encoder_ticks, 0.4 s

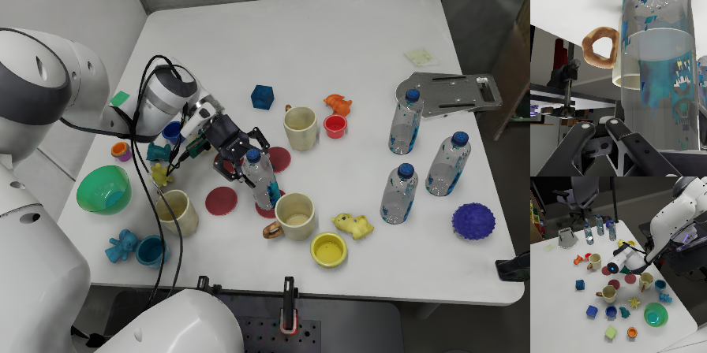R joints 44 55 -35 -100 -5 100 144, 462 -33 160, -55 -64 -53, 76 -65 0, 62. Camera 16 -196 856, 53 18 -83, 8 -98 -17
2550,2670,1647,909,1991,3188,3681,62

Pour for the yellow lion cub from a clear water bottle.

2543,2696,1653,924,1991,3211,3676,23
